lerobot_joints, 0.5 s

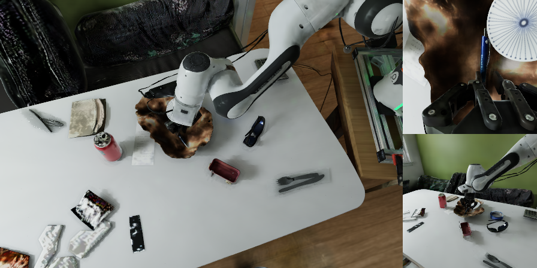R joints 0 64 19 -68 -20 141 -105, 782 184 36, 20 8 -98, -80 -57 -20, 26. Camera 674 623 881, 3 -46 -89, -100 -7 0
{"j1.pos": 0.0, "j2.pos": 63.5, "j3.pos": 19.1, "j4.pos": -67.6, "j5.pos": -20.4, "j6.pos": 140.9, "j7.pos": -105.0, "grip.pos": 29}

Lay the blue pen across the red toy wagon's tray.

{"j1.pos": 1.5, "j2.pos": 66.4, "j3.pos": 17.8, "j4.pos": -63.5, "j5.pos": -21.6, "j6.pos": 141.0, "j7.pos": -105.2, "grip.pos": 29}
